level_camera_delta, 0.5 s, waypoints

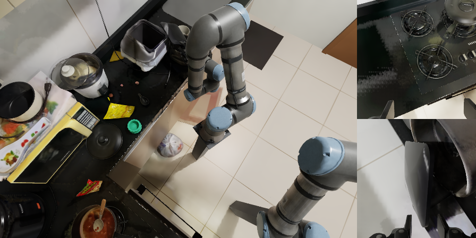R 13 903 772, -66 17 73, -27 85 -45, 36. L 262 669 -449, -41 89 -22, -56 -5 83, 88. Camera 1072, 0 94 33, 100 0 0

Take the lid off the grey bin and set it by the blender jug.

R469510533500500501501
